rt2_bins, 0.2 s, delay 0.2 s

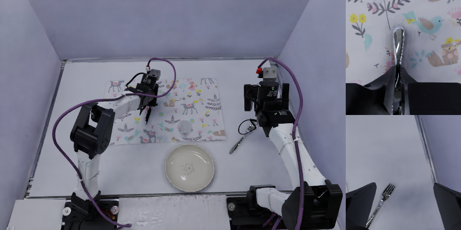R 342 -358 208, 78 -37 -50, -23 -92 31, 90. L 475 86 34, 65 -15 -75, -22 -98 1, 10. Camera -164 11 949, 52 -2 -85, -3 -100 1

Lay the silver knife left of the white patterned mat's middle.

0 128 128 128 128 128 128 0 126 145 125 129 127 141 255
